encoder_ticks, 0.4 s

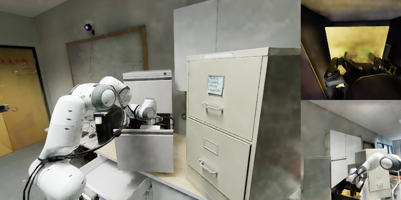R joints 1 22 -2 -108 1 130 -23, 633 -3 166, 1 1 -100, -37 93 1, 83. Camera -185 -549 738, 81 53 -24, 54 -84 -5
2065,2302,2023,825,2059,3529,1788,83

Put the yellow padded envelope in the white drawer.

2181,2225,2016,775,1848,3401,1962,83
